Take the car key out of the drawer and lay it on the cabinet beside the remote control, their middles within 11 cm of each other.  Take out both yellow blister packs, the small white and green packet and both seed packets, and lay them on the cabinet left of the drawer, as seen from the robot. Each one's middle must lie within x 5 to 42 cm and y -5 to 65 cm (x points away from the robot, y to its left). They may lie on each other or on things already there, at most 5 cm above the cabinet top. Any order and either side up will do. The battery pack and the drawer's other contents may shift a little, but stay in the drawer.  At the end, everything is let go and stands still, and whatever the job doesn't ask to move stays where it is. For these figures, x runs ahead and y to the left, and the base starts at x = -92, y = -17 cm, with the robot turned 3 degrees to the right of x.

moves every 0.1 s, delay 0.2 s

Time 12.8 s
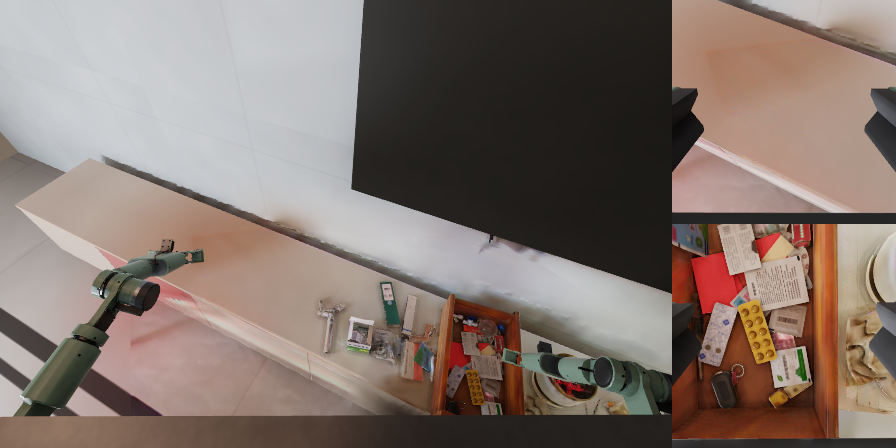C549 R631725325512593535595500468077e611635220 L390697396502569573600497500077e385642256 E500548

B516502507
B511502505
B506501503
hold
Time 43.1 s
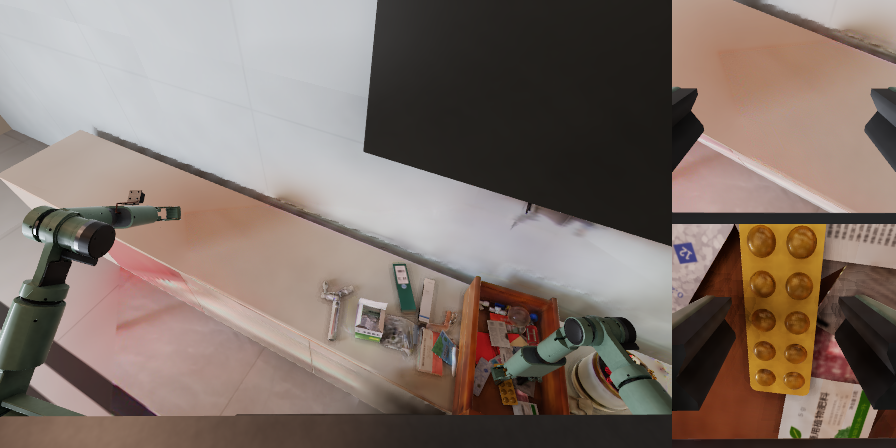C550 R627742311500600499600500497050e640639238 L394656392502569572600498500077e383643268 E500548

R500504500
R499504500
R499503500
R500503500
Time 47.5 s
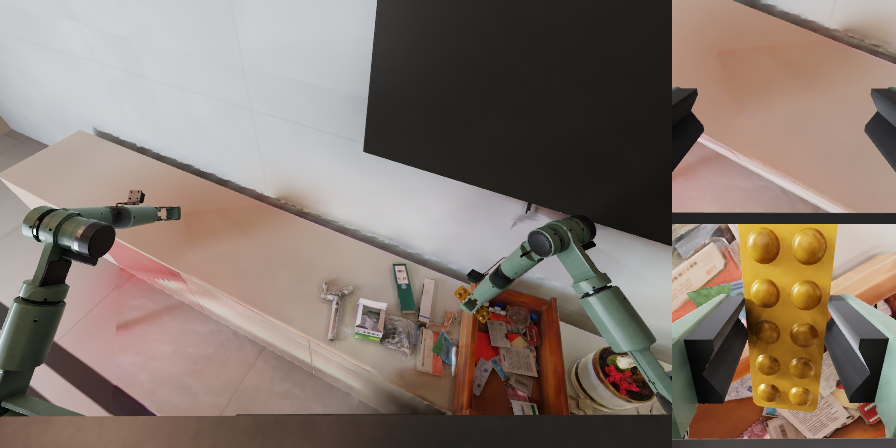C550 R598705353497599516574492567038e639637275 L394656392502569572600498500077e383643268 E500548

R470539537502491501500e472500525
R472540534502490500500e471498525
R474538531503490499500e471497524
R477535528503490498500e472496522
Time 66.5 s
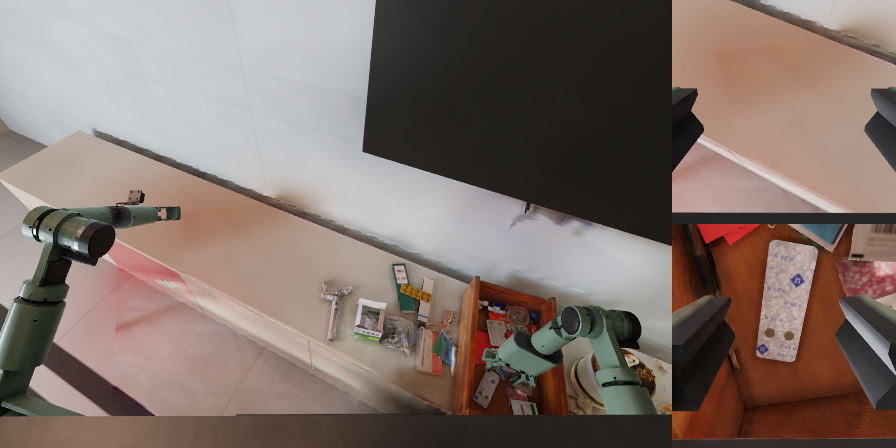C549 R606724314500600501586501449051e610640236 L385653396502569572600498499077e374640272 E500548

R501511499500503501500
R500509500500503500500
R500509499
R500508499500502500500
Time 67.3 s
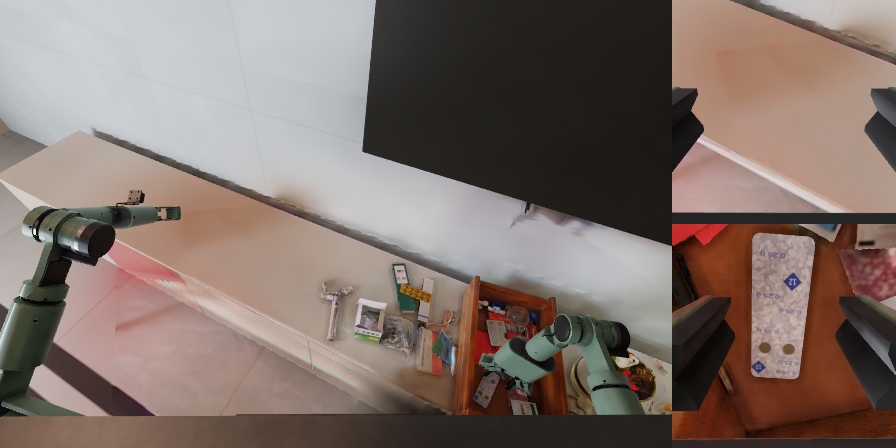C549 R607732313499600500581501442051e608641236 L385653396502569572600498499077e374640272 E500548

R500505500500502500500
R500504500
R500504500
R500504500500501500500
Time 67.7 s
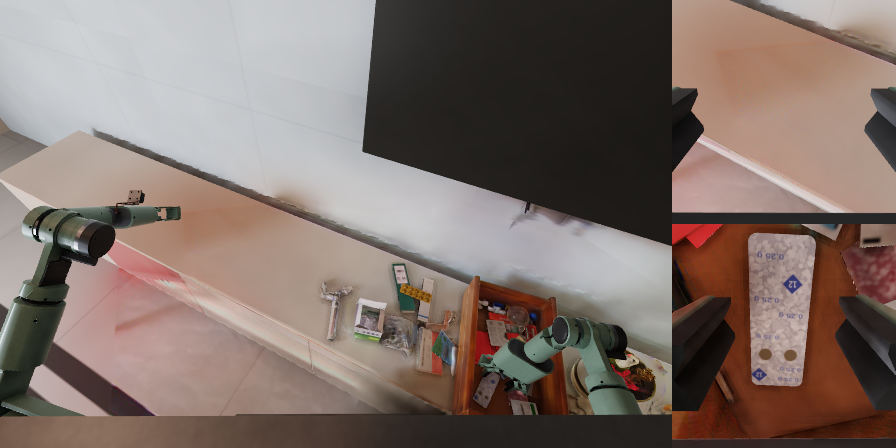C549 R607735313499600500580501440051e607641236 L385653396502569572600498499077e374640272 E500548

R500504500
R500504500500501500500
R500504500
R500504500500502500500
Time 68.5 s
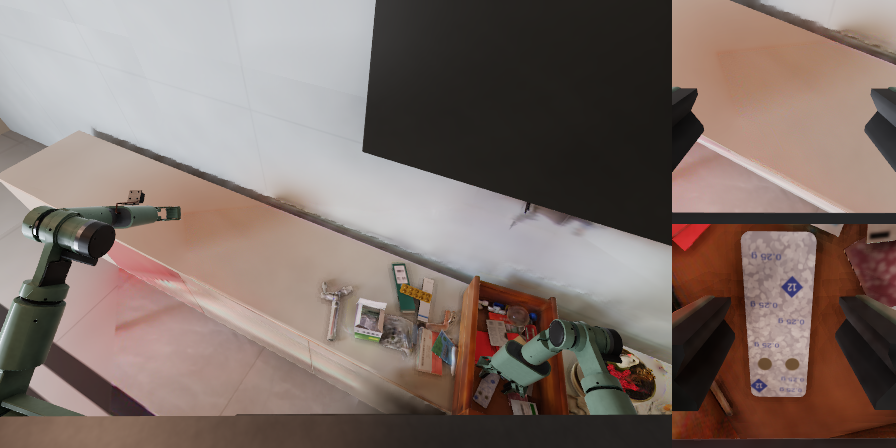C549 R607738313499600500578501437051e606641237 L385653396502569572600498499077e374640272 E500548

hold
hold
hold
hold
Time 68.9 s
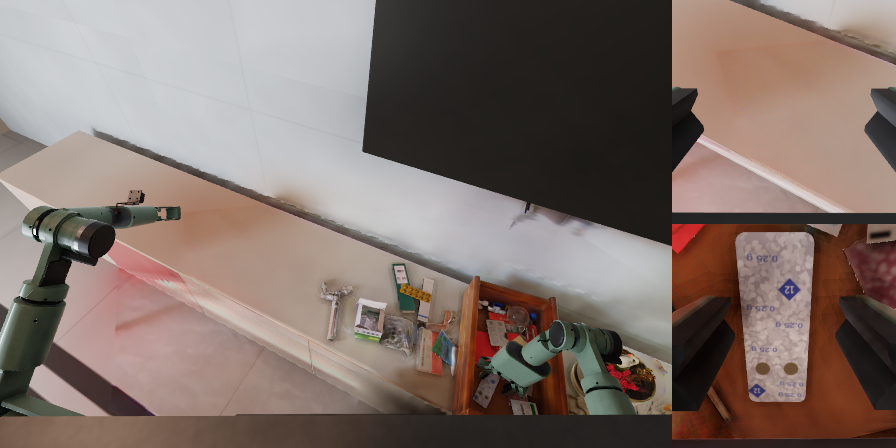C549 R607739313499600500577501437051e606641237 L385653396502569572600498499077e374640272 E500548

R500501501
R500503502
R500503502
R499503502
R499504502
R500503502
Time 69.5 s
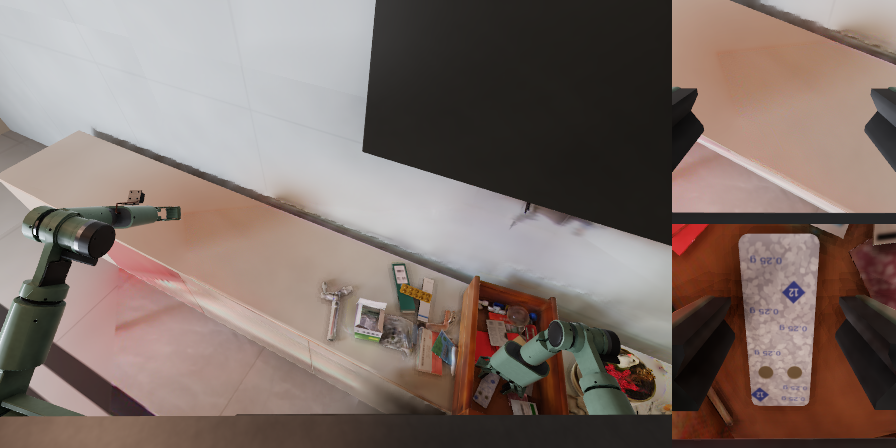C549 R607740314498600500577501436051e606641237 L385653396502569572600498499077e374640272 E500548

R500502501
R500503500
R500504500
R500504500
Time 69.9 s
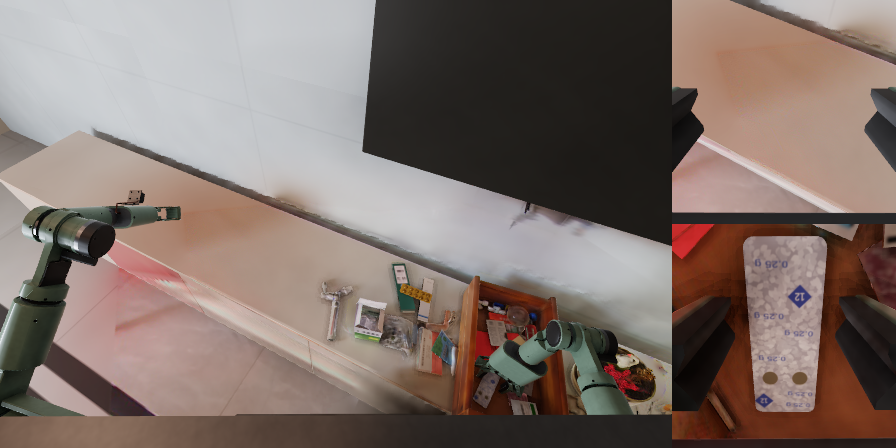C549 R607741314498600500577502436051e606641238 L385653396502569572600498499077e374640272 E500548

R500504500
R500504500
R500504500
R500504501
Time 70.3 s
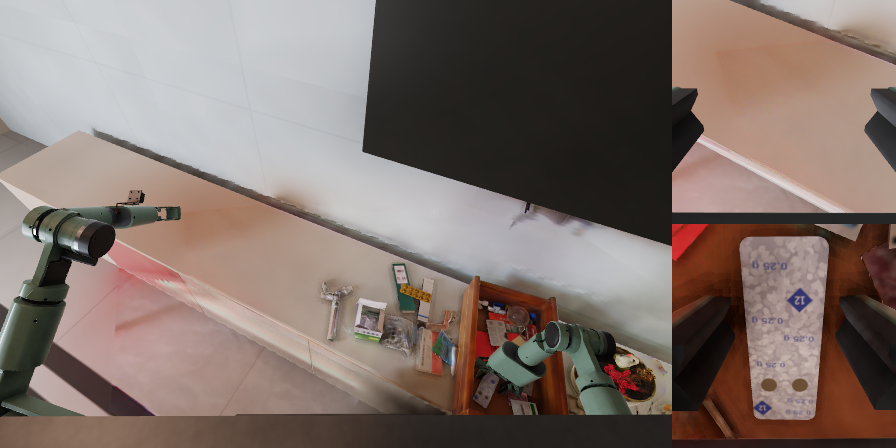C549 R607743314498600500577502436051e606641238 L385653396502569572600498499077e374640272 E500548

R500503501
R500503500
R501504500
R500500500
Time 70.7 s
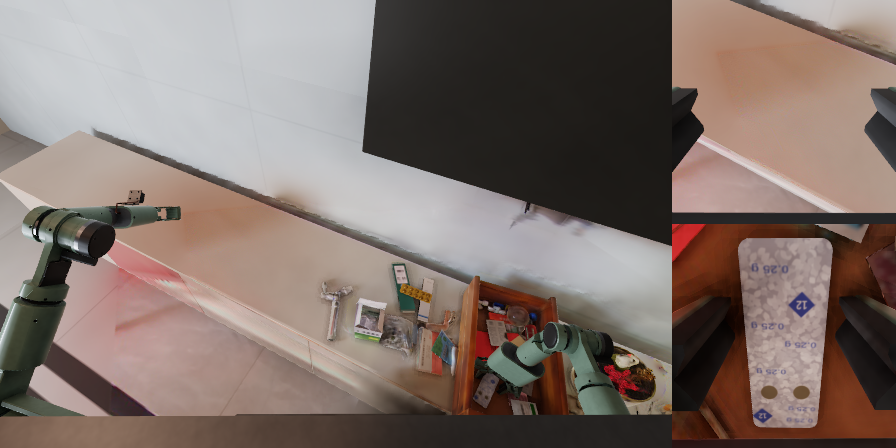C549 R607744314498600500577502436051e605641239 L385653396502569572600498499077e374640272 E500548

R500500500
hold
R500500500
R500499500
hold
R500499499500500500491
R500497500500500500491
R500498500500500500483
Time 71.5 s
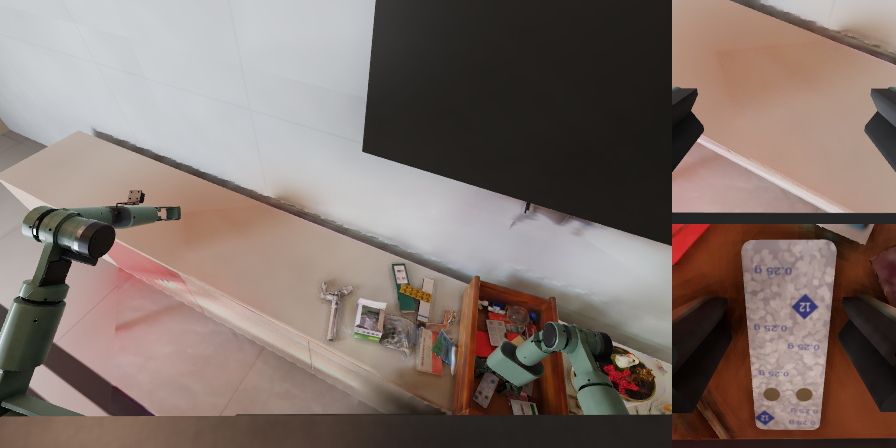C549 R607744315498600500577502436052e605641239 L385653396502569572600498499077e374640272 E500548

R500499500500500500489
R500499500500500500492
R496499500500500501495
R499498500500500500495
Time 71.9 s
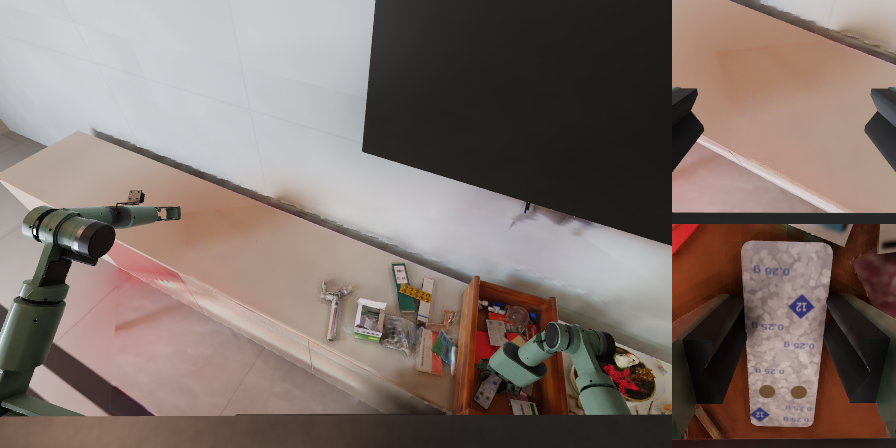C549 R608743314499600500577501436038e605641239 L385653396502569572600498499077e374640272 E500548

R500500499500500500495
R500500500500500500505
hold
R500485500
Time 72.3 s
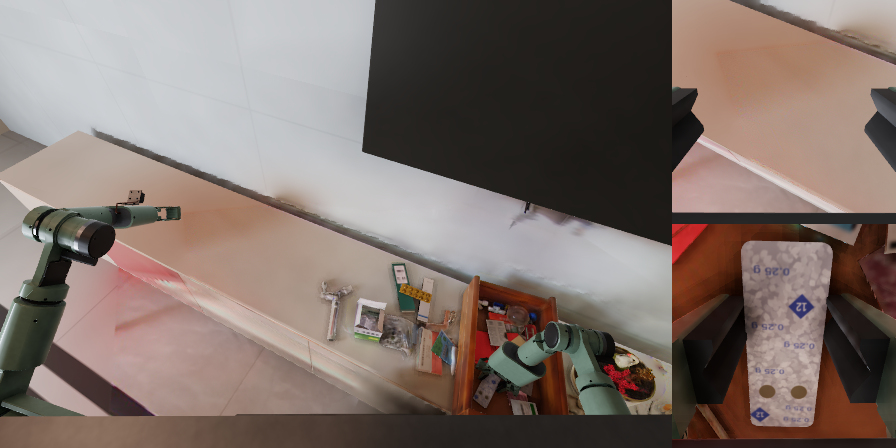C549 R607743314499600501577501436038e605641238 L385653396502569572600498499077e374640272 E500548

R500470500
R500460501501492500500
R499455501501483499500
R500453502501481498500
R499453503502481499500
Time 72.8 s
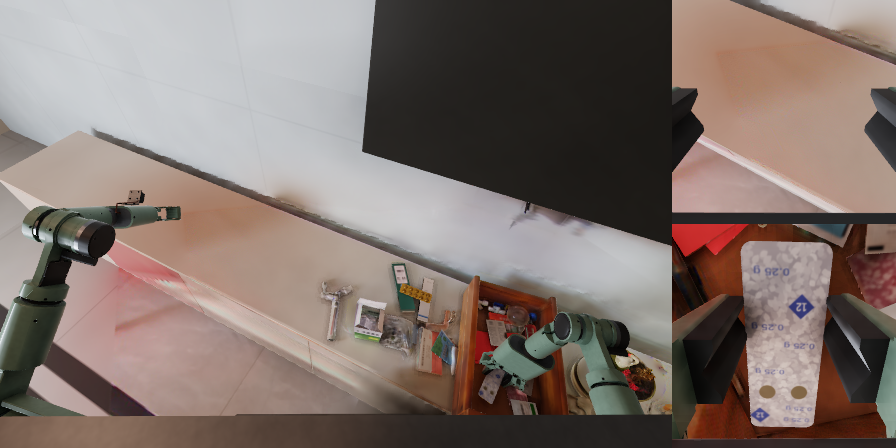C549 R606729315499600501582502443038e608641237 L385653396502569572600498499077e374640272 E500548

R498453504502481499500
R497454505501481498500
R495454509501481498500
R493454512502481499500
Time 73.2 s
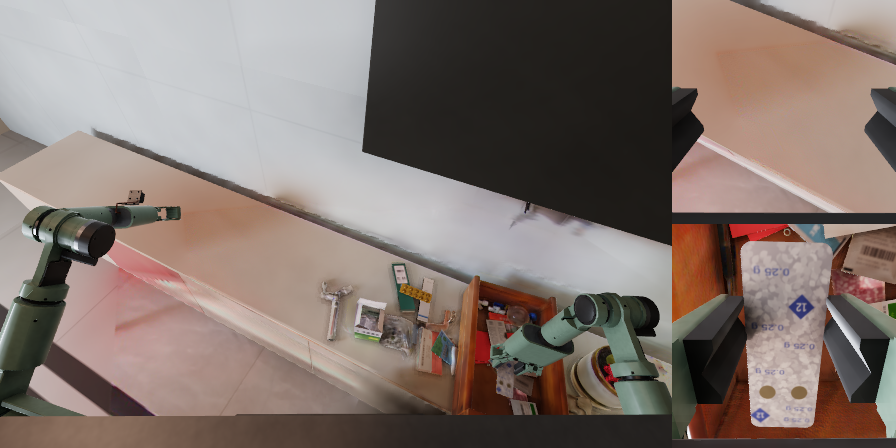C549 R606712315500600503594501465038e615640238 L385653396502569572600498499077e374640272 E500548

R489458517502481499500
R486461521502481499500
R491477514502489499500
R498494505
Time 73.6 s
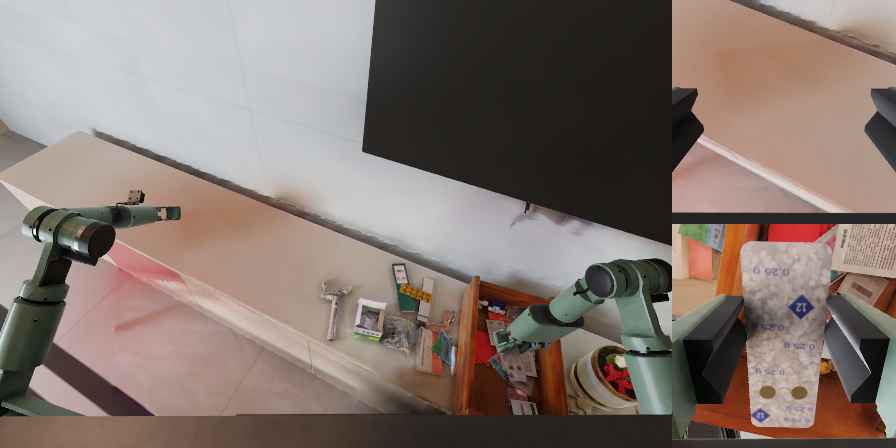C549 R602691321500600505600500497038e622639250 L385653396502569572600498499077e374640272 E500548

hold
hold
hold
R498501502500499500500e499500503
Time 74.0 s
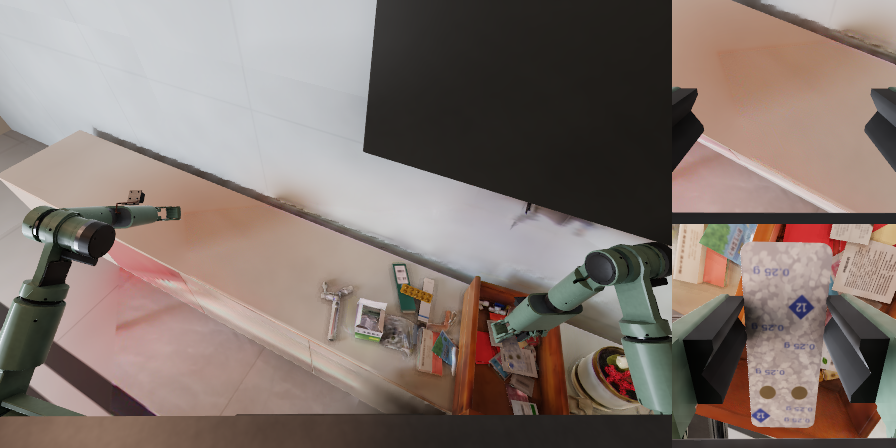C550 R609690321500600507600499504038e633642253 L394656392502569572600498500077e383643268 E500548

R494507510500496501500e497501507
R488514519500493502500e493502512
R481520528500490503500e489502518
R475525534501487503500e486502522
R471530539501485503500e484501525
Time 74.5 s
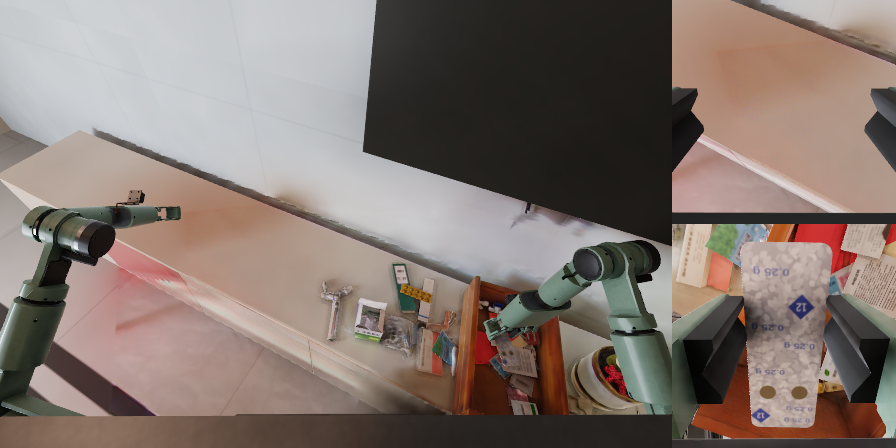C550 R606695326498600506599501512038e631643256 L394656392502569572600498500077e383643268 E500548

R467534542502483502500e482500529
R465536543502481502500e480499531
R464538542502479501500e478497533
R464538541503479500500e478496533
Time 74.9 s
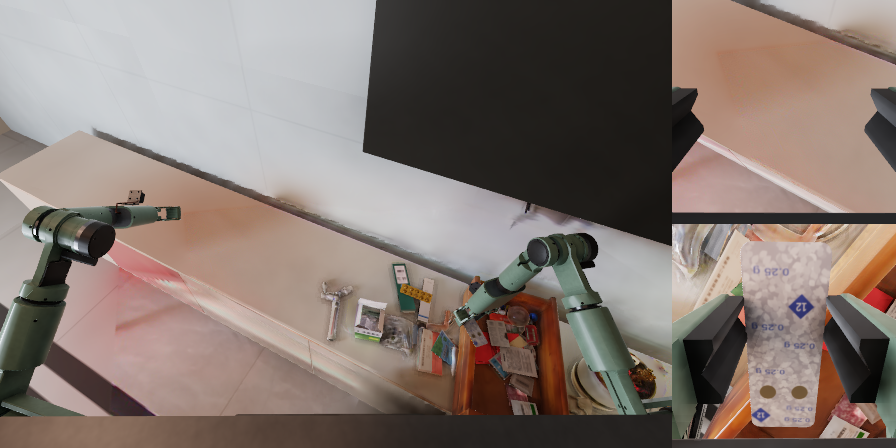C549 R585706346493600506593505536038e615640270 L385653396502569572600498499077e374640272 E500548

R466537538504479499500e478494532
R470535534504479498500e478493531
R474533531504479496500e479491530
R478529528504481496500e480490529
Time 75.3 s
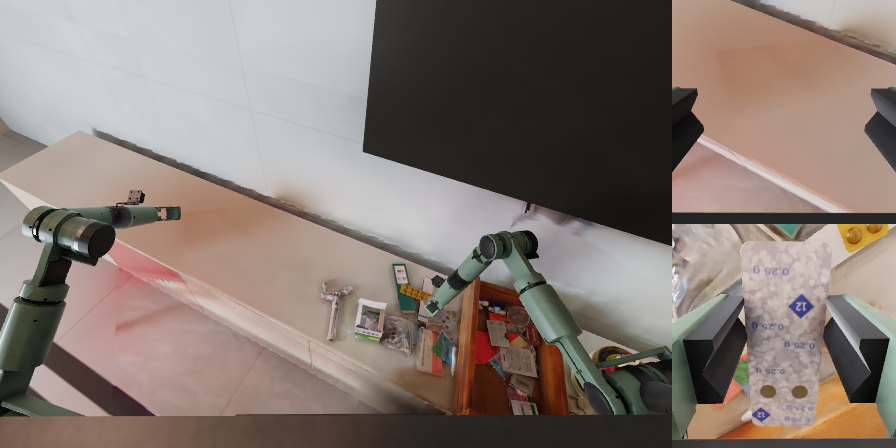C549 R571722362491599508577502564038e606638283 L385653396502569572600498499077e374640272 E500548

R483525524503483496500e482490525
R487521519503485496500e484491522
R491515516503487496500e487492517
R495511511502491497500e490494512
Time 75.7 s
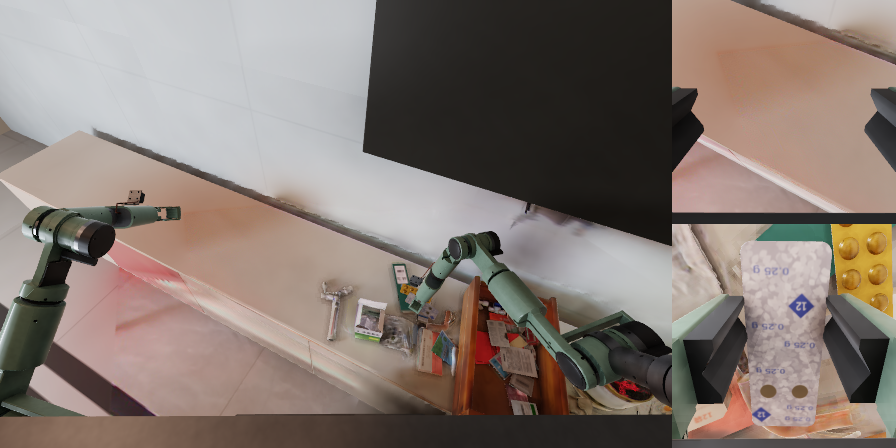C549 R563735373494599511556494583038e598634294 L385653396502569572600498499077e374640272 E500548

R497506507501495498500e494496508
R499502502e498498503
hold
hold
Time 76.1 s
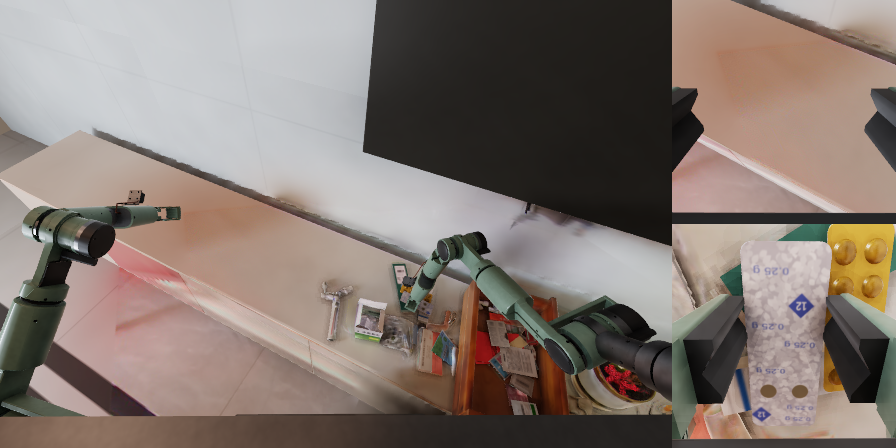C550 R570742373497599513546490588038e604635295 L394656392502569572600498500077e383643268 E500548

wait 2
R499502501
R500503500
R500504500
R500504500
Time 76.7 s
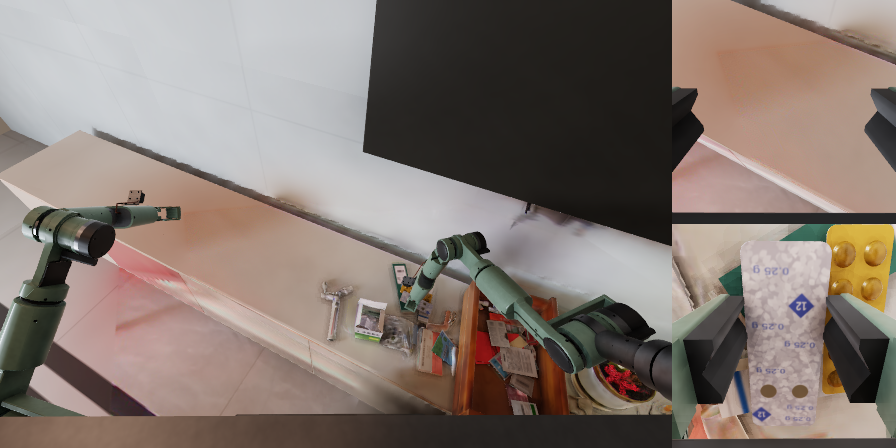C550 R570742373497599513545490589038e603635296 L394656392502569572600498500077e383643268 E500548

R500503500
R500502500
R500503500
R500504501
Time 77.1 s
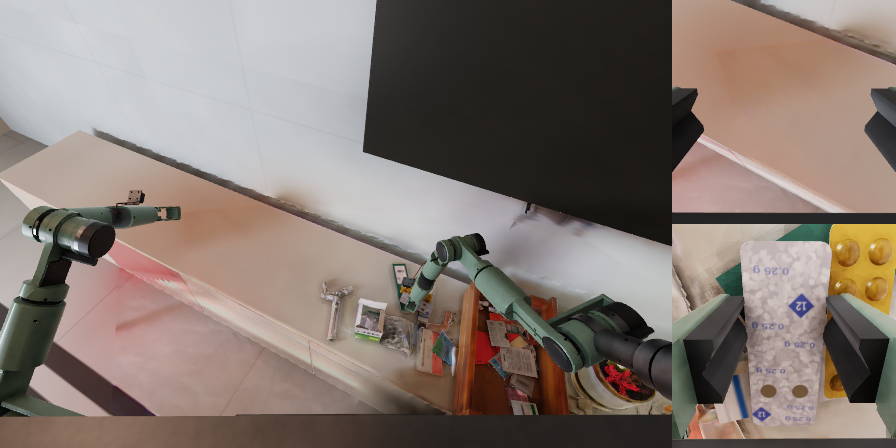C550 R570744373497599513545490589038e603635296 L394656392502569572600498500077e383643268 E500548

R500504500
R499503500
R500503500
R500504500
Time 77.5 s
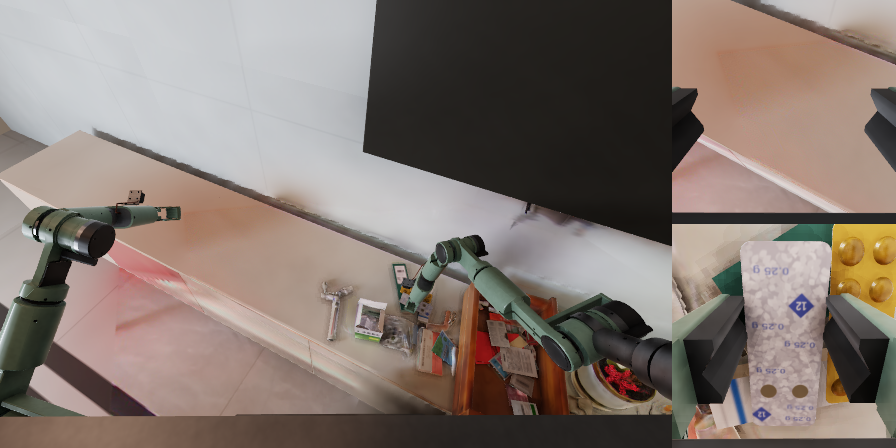C550 R570745373497599513545490589038e602635296 L394656392502569572600498500077e383643268 E500548

R500504500
R500500500
R500500500
hold
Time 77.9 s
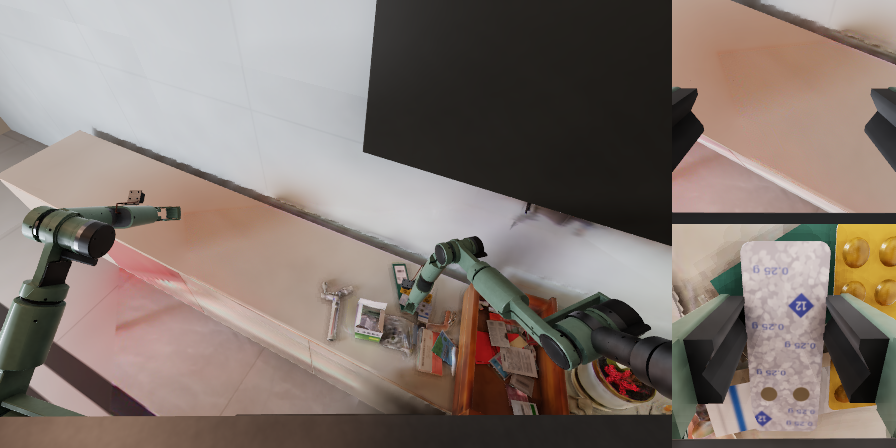C550 R570747374497599513545490589038e602634297 L394656392502569572600498500077e383643268 E500548

hold
R500500500500500500514
R500500500500500500512
R500500500500500500509
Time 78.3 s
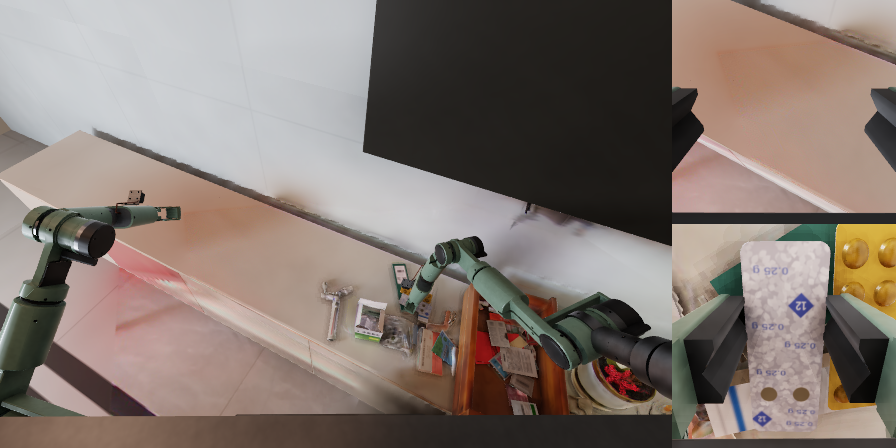C550 R570747374497599513545490589038e602634297 L394656392502569572600498500077e383643268 E500548

hold
hold
hold
hold
